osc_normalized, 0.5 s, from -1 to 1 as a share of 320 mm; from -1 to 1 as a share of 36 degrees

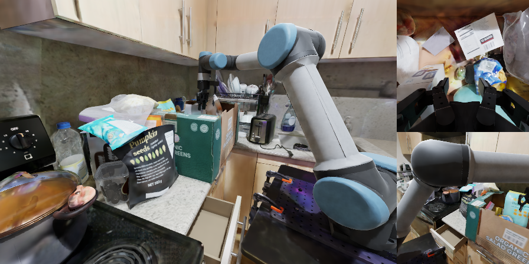R 710 -252 729, 3 5 -100, -14 99 4, 52. Camera 220 575 885, 50 -81 -31, -85 -53 1

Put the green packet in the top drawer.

[0.073, 0.013, -0.196, -0.081, 0.097, -0.048, -0.23]
